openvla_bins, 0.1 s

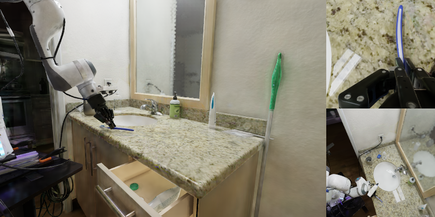R -245 85 781, 54 84 1, -21 15 -97, 10. Camera 240, 2 -99 -16

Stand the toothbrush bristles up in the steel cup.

126 109 129 128 128 131 0
